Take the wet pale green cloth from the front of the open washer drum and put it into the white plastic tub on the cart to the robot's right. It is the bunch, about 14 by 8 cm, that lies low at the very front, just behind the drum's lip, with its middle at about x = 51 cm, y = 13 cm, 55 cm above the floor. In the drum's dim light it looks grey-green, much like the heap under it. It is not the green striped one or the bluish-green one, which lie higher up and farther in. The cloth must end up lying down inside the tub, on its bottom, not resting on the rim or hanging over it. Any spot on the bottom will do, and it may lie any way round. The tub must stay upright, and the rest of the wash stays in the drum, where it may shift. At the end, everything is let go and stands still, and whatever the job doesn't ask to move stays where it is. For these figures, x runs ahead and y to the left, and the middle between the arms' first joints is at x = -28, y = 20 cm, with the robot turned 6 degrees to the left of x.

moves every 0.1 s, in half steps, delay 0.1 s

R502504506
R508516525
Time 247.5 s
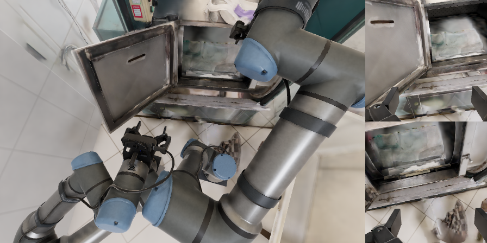C571 R558603353514589544596499473088 L475636294513550586598507481087

R514534550
R519554579500496500500
R519574600
R517596616500494500500
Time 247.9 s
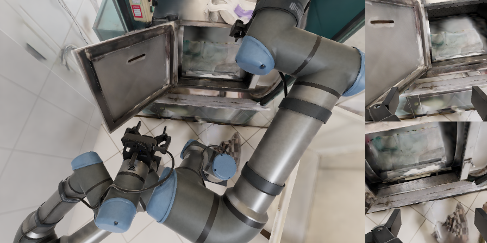C571 R561611365513588545597499475088 L475636294513550586598507481087

R510618625500494500500
R502636628500494500500
R489654627500494500500
R477668619501494502500
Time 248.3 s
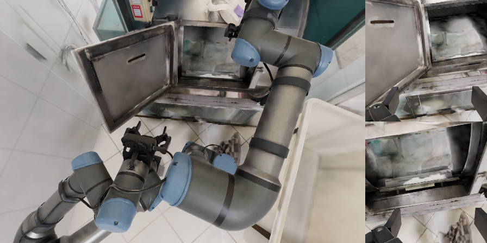C571 R562635388512588545597499478088 L475636294513550586598507481087

R464678607501492502500
R453684592499494503500
R444686575498494501500
R438680555500494500500
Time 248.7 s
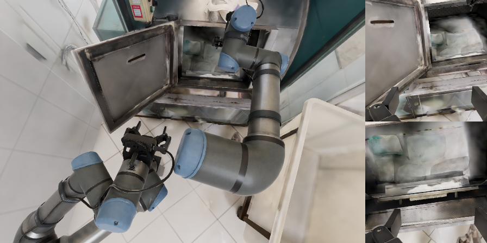C571 R554668406509589545598500482088 L475636294513550586598507481087

R435672537500494500500
R435658520500494500500
R440640507500494500500
R445620497
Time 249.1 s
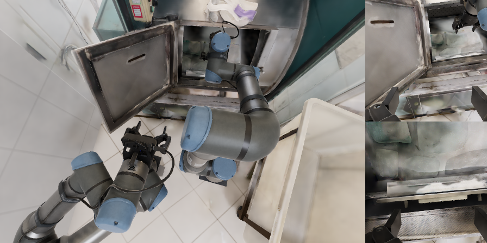C571 R543698411507588546599500486088 L475636294513550586598507481087

R456596492
R466570490500498500500
R480542493
R490518497
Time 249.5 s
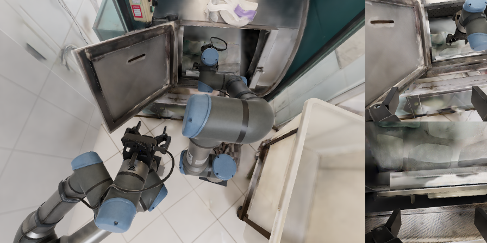C571 R536712409506588546599500487088 L475636294513550586598507481087

R496506500
hold
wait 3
R501506513
R504522546494498502500
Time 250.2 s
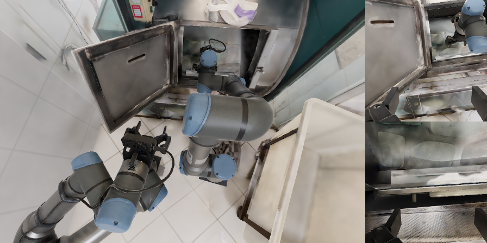C571 R536713410506588546599500487088 L475636294513550586598507481087

R508548589490496502500
R512578627486496502500
R516606645483496500500
R515628649481496501500
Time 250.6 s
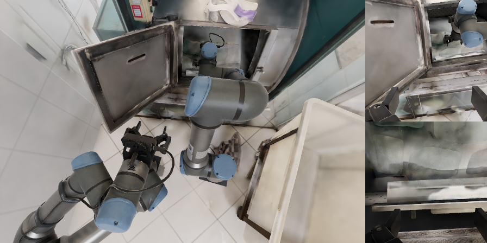C571 R538725430504592539599500489088 L475636294513550586598507481087

R512644637481494501500
R508642615484496502500
R506622584486496502500
R501582551490498502500
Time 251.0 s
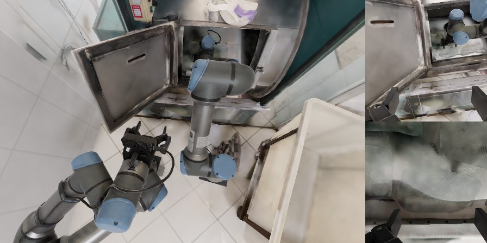C571 R540750452503596529600500492088 L475636294513550586598507481087

R501538523
R499508507
hold
hold
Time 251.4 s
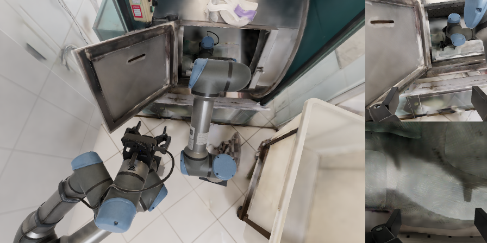C571 R540755454502596527600500493088 L475636294513550586598507481087

hold
R497502499500500500460
R497506497501498502460
R497510497501498502460
R499514498500500500469
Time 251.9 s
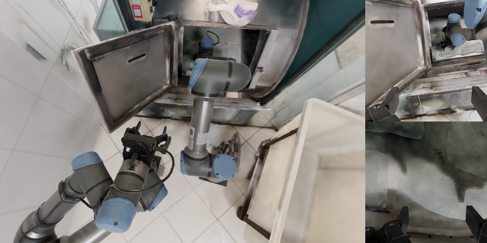C571 R539755454501596528600501494055 L475636294513550586598507481087

R503518503500502500485
R504520505500500500493
R500522506
R503522507
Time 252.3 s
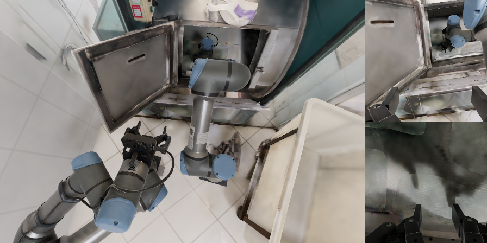C571 R539759455501596527600501494040 L475636294513550586598507481087

R503522507
R503520507
R504518505
R504516505
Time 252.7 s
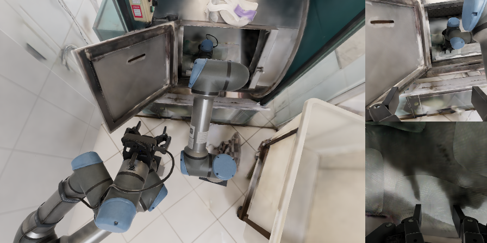C571 R539762456501596527600501494040 L475636294513550586598507481087

R503510503
R503510503
R502510504
R502512506
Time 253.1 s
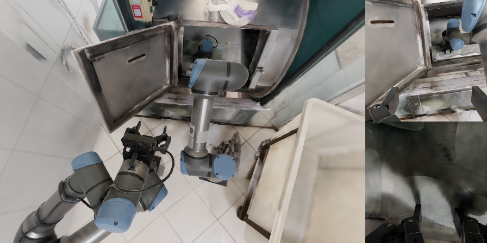C571 R539764456501596527600501494040 L475636294513550586598507481087

R502510506
R503510503
R503510501
R503508501
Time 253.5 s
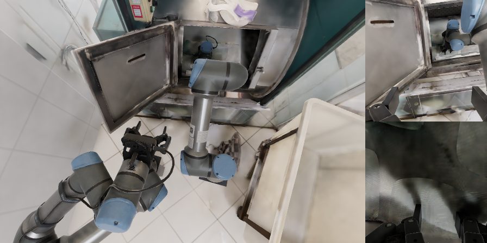C571 R539766457501596527600501494040 L475636294513550586598507481087

R502508504
R502506504
R502506504
R503506501
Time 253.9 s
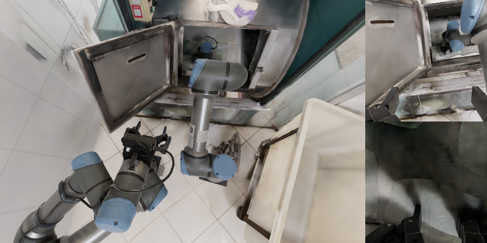C571 R539767457501596527600501494040 L475636294513550586598507481087

R503506501
R503506501
R503508501
R501508502
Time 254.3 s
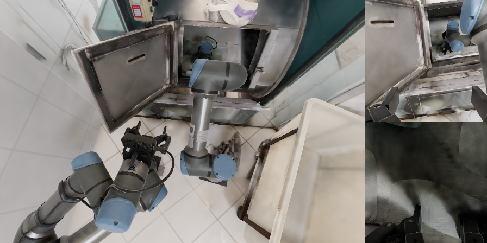C571 R539768457501596527600501494040 L475636294513550586598507481087

R501508502
R503508501
R503510501
R500500500
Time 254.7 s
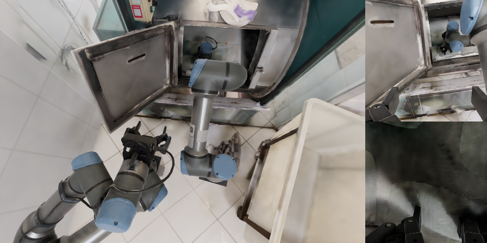C571 R540768458501596528600501494041 L475636294513550586598507481087

R500500500
hold
hold
hold
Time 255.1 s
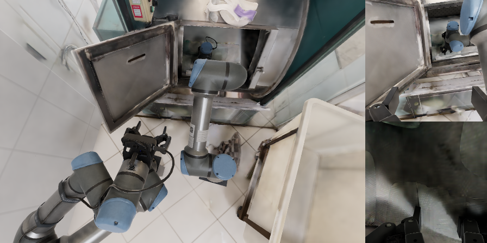C571 R540768458501596527600501494040 L475636294513550586598507481087

hold
R500500500500500500460
R500500500500500500460
R500500500500500500460
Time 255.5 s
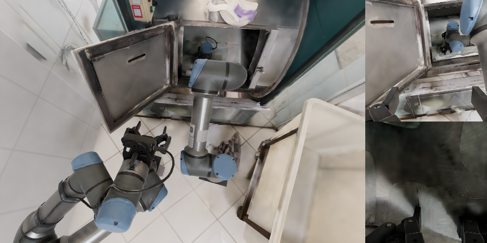C571 R540768458501596528600500494026 L475636294513550586598507481087

R500500500500500500474
R500500500500500500474
R500500500500500500475
hold
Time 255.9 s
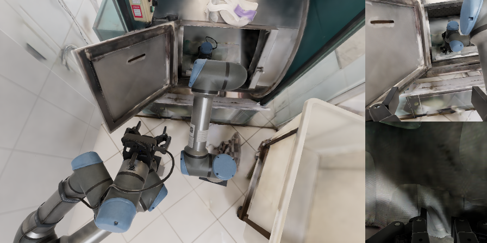C571 R540768458501596528600501494026 L475636294513550586598507481087

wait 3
R496496502
R492492501
R485484506
R482476509
R481460512504500498490
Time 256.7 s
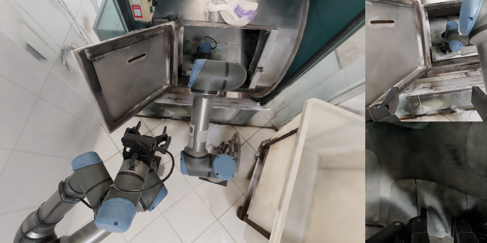C571 R538767458501596527600501494026 L475636294513550586598507481087

R479450513506502498490
R486416508516502498490
R496392502523502497490
R504368494533500497490
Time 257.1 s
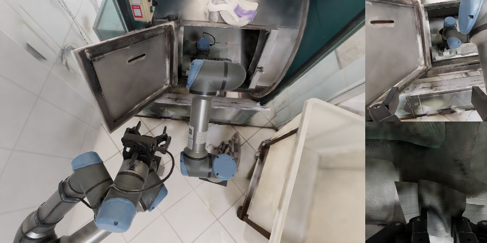C571 R535755459503594534600500493025 L475636294513550586598507481087

R506370489535500496490
R511374474538502498490
R516378465538504498490
R518390443530504499490
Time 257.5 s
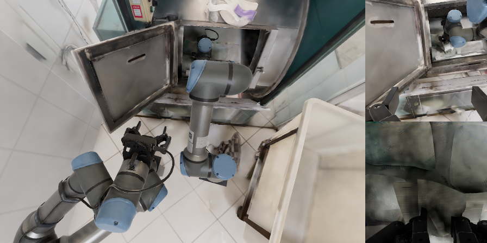C571 R536732455504584554600500492025 L475636294513550586598507481087

R517402426521504498490
R519414408510504498490
R519422404506504500490
R521426399
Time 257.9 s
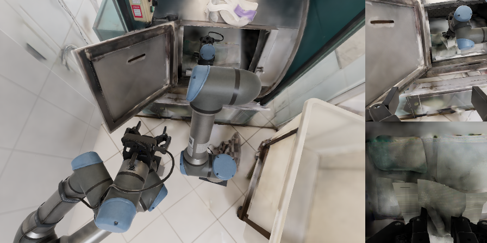C571 R539716440506579562599500490025 L475636294513550586598507481087

R520428399504502500490
R521426399498504501490
R522426400492506501490
R528422404480508504490
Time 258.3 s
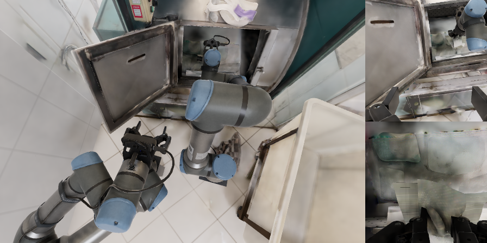C571 R542704421507579560599501488025 L475636294513550586598507481087

R531424406472508505490
R535426415464510508490
R532428424462510507490
R532432431462510507490
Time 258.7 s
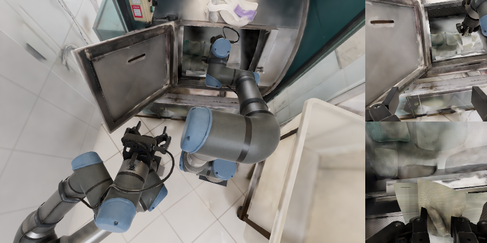C571 R547691405506591542598502482025 L475636294513550586598507481087

R532434431462510507490
R532434431463510509490
R532434431461512509490
R532434431460510508490
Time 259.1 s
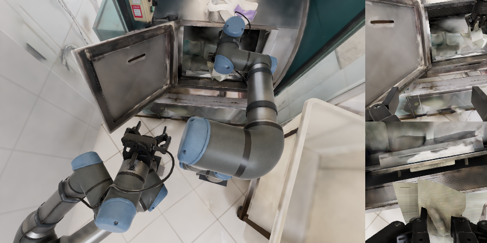C571 R553680392503598517597502475025 L475636294513550586598507481087

R532434431460510508490
R521456457476506503490
R510482483490504502490
hold
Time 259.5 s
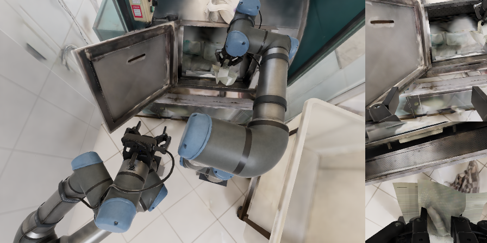C571 R556671383500600500596500471025 L475636294513550586598507481087

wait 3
R511498500
R536496498502508499490
R575494493502516499490
R615490486500528500490
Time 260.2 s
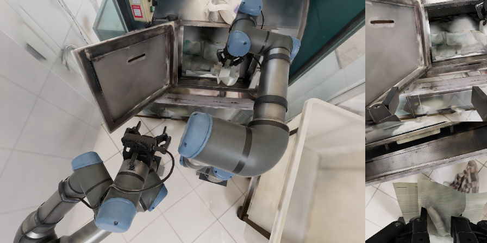C571 R562671383500600500594500467025 L475636294513550586598507481087

R648490472500534500490
R677486457500542500490
R696484436500546500490
R711482413500552500490
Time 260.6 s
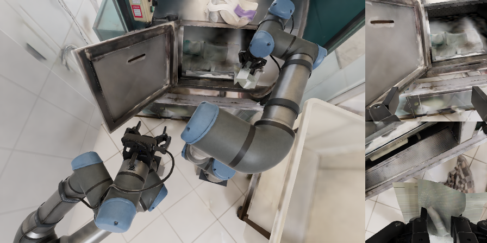C571 R592669376500600500583500444025 L475636294513550586598507481087

R718478388500556500490
R717478360500560500490
R709478335500562500490
R694478313499562498490
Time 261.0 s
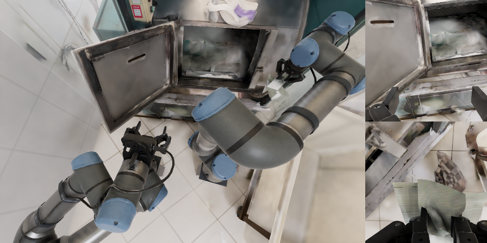C571 R632666352499600500557500418025 L475636294513550586598507481087

R675478298499562498490
R652478283499560498490
R624480279500558500490
R599480281500554500490
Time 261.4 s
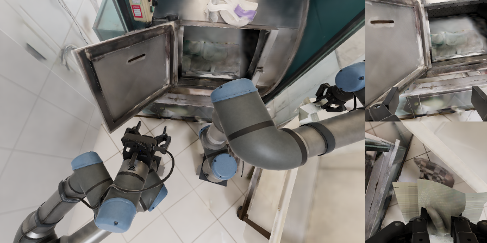C571 R661663314500600500522500403025 L475636294513550586598507481087

R573480291500552500490
R552482309502546499490
R531484332500540500490
R518486363500532500490
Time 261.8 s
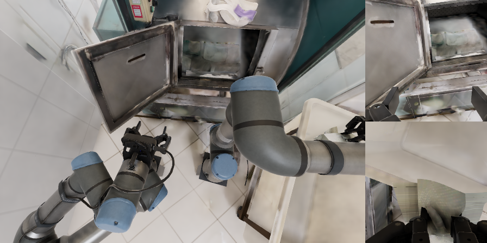C571 R672660278499600500492500400025 L475636294513550586598507481087

R508490397499524498490
R504492436499514498490
R501496471499506498490
R500498494
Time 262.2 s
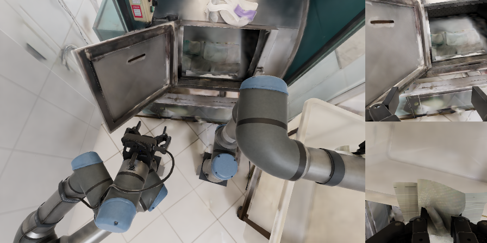C571 R673659265500600500481500402025 L475636294513550586598507481087

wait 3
R507506497
R532530489
R566566477500502500490
R598606465501504502490
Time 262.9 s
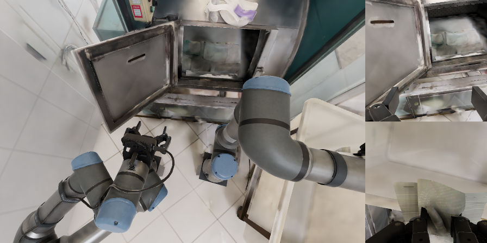C571 R678664263500600500481500402025 L475636294513550586598507481087

R620642456
R632678449501506502490
R635708445500506500490
R625738445500508500490
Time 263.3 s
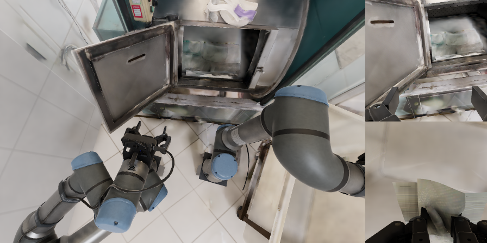C571 R701693254500600500477500403025 L475636294513550586598507481087

R607764446500506500490
R585778448500508500490
R559784454500506500490
R533780463501506502490
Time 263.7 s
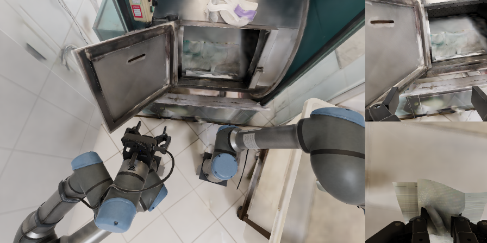C571 R718742245500600500473500404025 L475636294513550586598507481087

R508770471501506502490
R488744477501506502490
R476712484500506500490
R468676491
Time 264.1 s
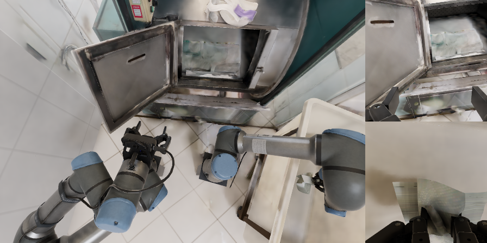C571 R718788240500600500470500405025 L475636294513550586598507481087

R469632498
R478582498
R488536498
R496512500
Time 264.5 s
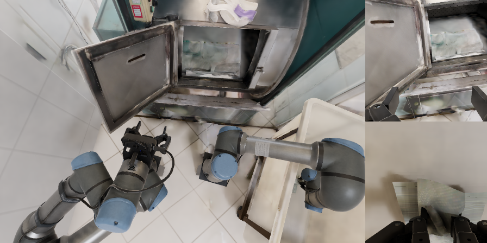C571 R714805240500600500469500405025 L475636294513550586598507481087

hold
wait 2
R498504501500502500490
R498506501
R500506500
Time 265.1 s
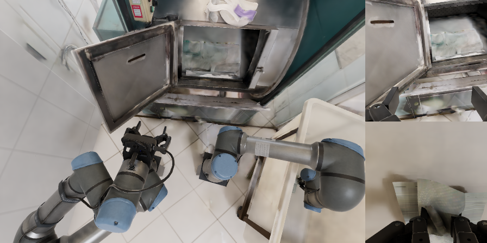C571 R714806240500600500468500405025 L475636294513550586598507481087

R500506500
R500506500
R502506499
R502506499
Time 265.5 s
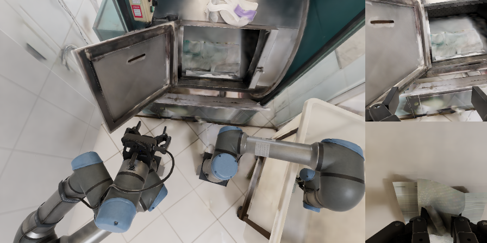C571 R713807240500600500468500405025 L475636294513550586598507481087

R502504499
R502504499
R502504499
R502506499
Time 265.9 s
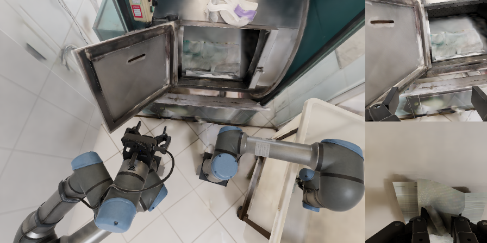C571 R713808240500600500468500405025 L475636294513550586598507481087

R502504499
R502506499
R502504499
R502506499
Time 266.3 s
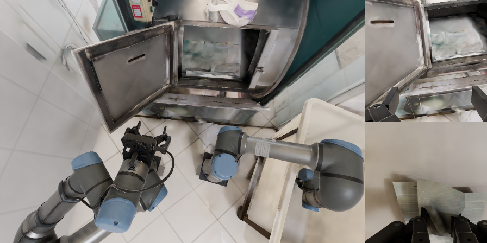C571 R713809240500600500468500405025 L475636294513550586598507481087

R504504498
R504506498
R502504499
R500506500
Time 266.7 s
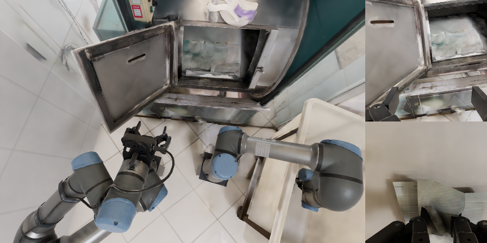C571 R713810240500600500468500405025 L475636294513550586598507481087

R502504499500502500490
R500506500
hold
R500500500
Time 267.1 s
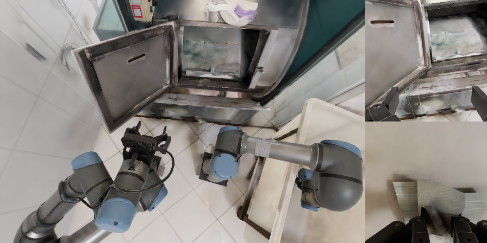C571 R713811240500600500468500405025 L475636294513550586598507481087

hold
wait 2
R500500500500500500540
R500498500500500500540
R500496500500500500540
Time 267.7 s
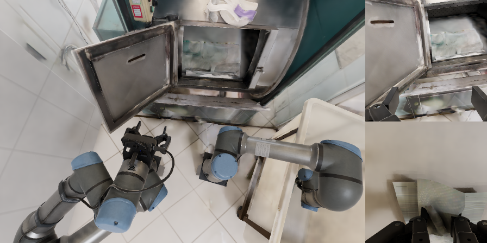C571 R713811240500600500468500405034 L475636294513550586598507481087

R500492500500500500540
R500444500500500500540
R500400500500500500527
R502366499500500500514
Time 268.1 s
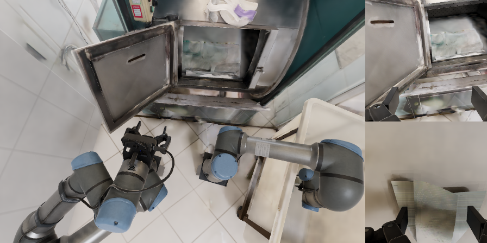C571 R713803240499600500468500405086 L475636294513550586598507481087

R502368499
R502368499
R500368500
R500370500
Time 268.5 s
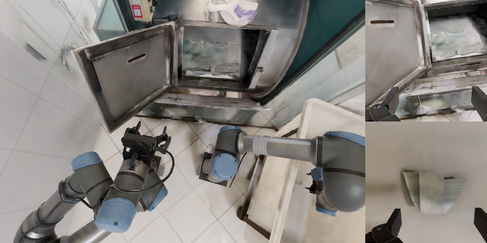C571 R713779240499600500468500405087 L475636294513550586598507481087

R500370500
R502368499
R502368499
R503366501
